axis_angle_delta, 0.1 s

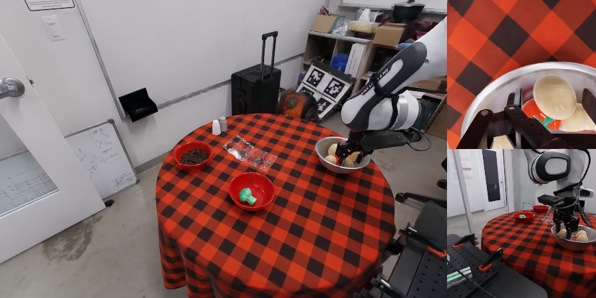R 442 -258 65, -1 0 -100, 57 82 0, 64. Camera 295 494 651, 59 -51 -63, -67 -74 -4

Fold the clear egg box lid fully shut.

position: -0.1 0.1 0.3; rotation: 0.56 -0.18 -0.81 0.1; gripper: 6.4
